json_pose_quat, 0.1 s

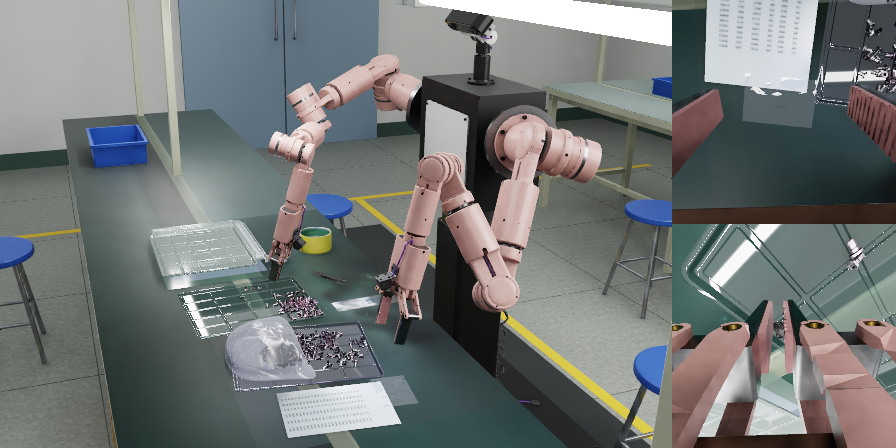R 457 -97 35, 24 -14 -96, 63 77 4, 7. L 381 446 121, 25 2 -97, 0 -100 -2, 81. Camera 935 1677 837, -32 -88 -34, -94 34 0
{"right": {"position": [0.457, -0.097, 0.035], "rotation": [0.136, 0.336, 0.931, -0.028], "gripper": 0.007}, "left": {"position": [0.381, 0.446, 0.121], "rotation": [0.009, -0.992, 0.003, -0.126], "gripper": 0.081}}

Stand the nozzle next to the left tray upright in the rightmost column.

{"right": {"position": [0.456, -0.099, 0.024], "rotation": [0.120, 0.301, 0.945, -0.039], "gripper": 0.000}, "left": {"position": [0.380, 0.446, 0.121]}}
